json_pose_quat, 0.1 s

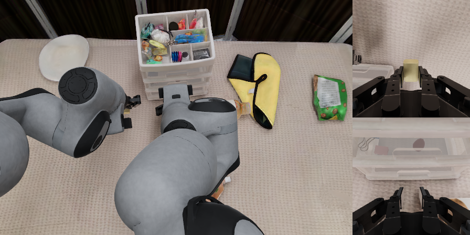R 589 -27 40, 58 2 -82, 9 -99 4, 28. L 556 133 105, 30 -5 -95, -11 99 -9, 24. Camera 236 -24 834, 36 0 -93, 0 -100 0
{"right": {"position": [0.589, -0.027, 0.040], "rotation": [0.006, 0.951, 0.050, 0.304], "gripper": 0.028}, "left": {"position": [0.556, 0.133, 0.105], "rotation": [0.148, -0.062, 0.986, -0.036], "gripper": 0.024}}

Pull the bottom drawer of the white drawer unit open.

{"right": {"position": [0.596, -0.022, 0.039], "rotation": [0.002, 0.949, 0.060, 0.308]}, "left": {"gripper": 0.000}}
